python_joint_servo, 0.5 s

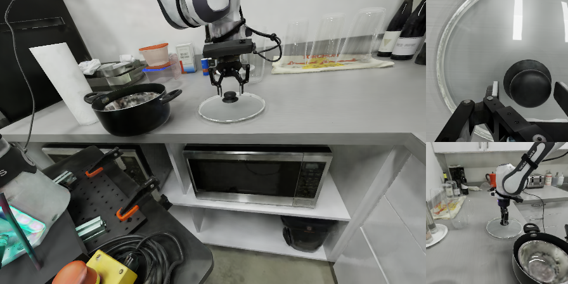R joints -3 28 -2 -116 0 145 -36, 597 -53 52, -1 0 -100, -52 85 0, 68. Camera 113 -427 284, 56 59 -58, 65 -75 -13
arm.servo_j([-0.051, 0.489, -0.043, -2.026, 0.000, 2.523, -0.632])
arm.gripper.move(0.068)

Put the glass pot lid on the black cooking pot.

arm.servo_j([-0.057, 0.479, -0.038, -2.043, 0.008, 2.533, -0.640])
